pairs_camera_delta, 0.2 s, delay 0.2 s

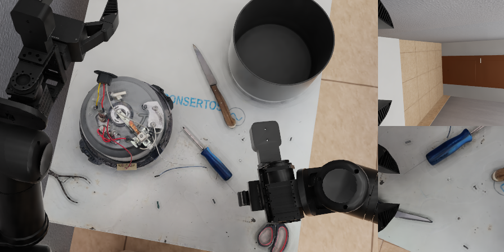R 145 147 960, -3 19 98, 99 -13 5, 45. L -173 -244 801, 28 -85 45, 96 29 -6, 94. Camera 1023, 0 -21 -98

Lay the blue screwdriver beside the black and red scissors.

R: position x=-37 y=-33 z=+8 rotation rx=+1.9 ry=-4.1 rz=-17.5 grip=-1
